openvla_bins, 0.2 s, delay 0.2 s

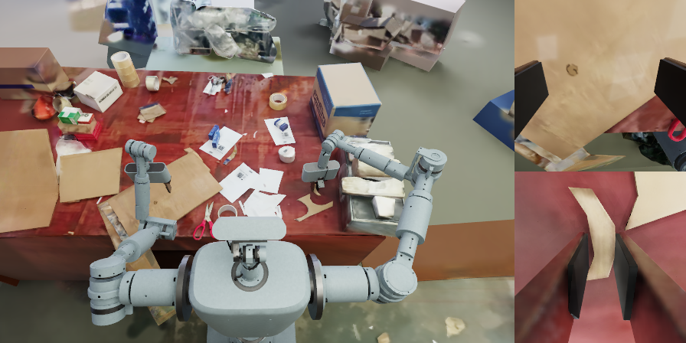R 280 78 1353, 0 58 81, -99 11 -8, 19. L -437 78 1237, 1 54 84, 100 -1 -1, 88. Camera 1188, 1 -57 -82

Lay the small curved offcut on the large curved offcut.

126 130 132 128 128 128 0 128 128 128 128 128 128 254
